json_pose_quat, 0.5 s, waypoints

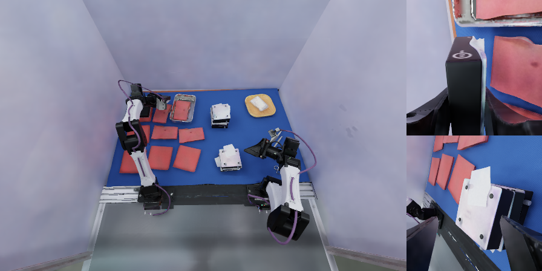R 188 -207 167, 58 76 -29, 25 -51 -83, 71. L 581 312 138, 55 -60 -59, -66 13 -74, 32. Camera -140 45 955, 47 -1 -88, -4 -100 0
{"right": {"position": [0.188, -0.207, 0.167], "rotation": [0.494, -0.803, 0.050, -0.331], "gripper": 0.071}, "left": {"position": [0.581, 0.312, 0.138], "rotation": [0.074, -0.486, 0.746, -0.449], "gripper": 0.032}}

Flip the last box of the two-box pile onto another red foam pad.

{"right": {"position": [0.180, -0.207, 0.140], "rotation": [0.474, -0.818, 0.145, -0.293], "gripper": 0.072}, "left": {"position": [0.581, 0.317, 0.104], "rotation": [0.057, -0.491, 0.748, -0.443], "gripper": 0.016}}
